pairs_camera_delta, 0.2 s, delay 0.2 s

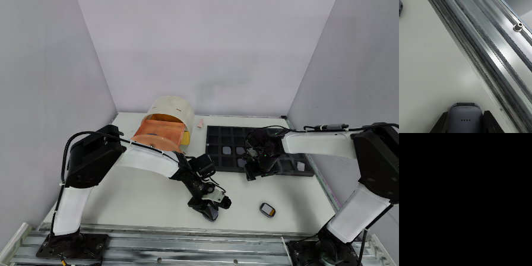R 240 184 737, -4 65 76, -96 19 -21, 66. L 49 291 639, 50 84 22, -55 51 -66, 40. Camera 672, 2 -75 -66

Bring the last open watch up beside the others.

R: position x=+7 y=+33 z=-45 rotation rx=+0.8 ry=-12.9 rz=-9.2 grip=+1 | L: position x=-1 y=+9 z=+6 rotation rx=+0.6 ry=+0.8 rz=-0.1 grip=-5
